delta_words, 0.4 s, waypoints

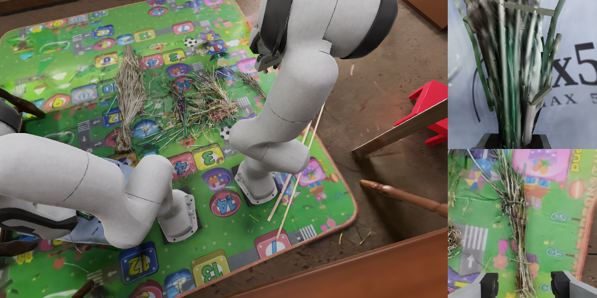R 235 671 705, -1 100 0, 86 1 51, 46. L -651 815 23, 2 100 0, 36 -1 93, 18. Camera 860, 0 93 37, 100 0 0

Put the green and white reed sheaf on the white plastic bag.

R close 1 L left 10 down 7 near 1 tipleft 1 open 25
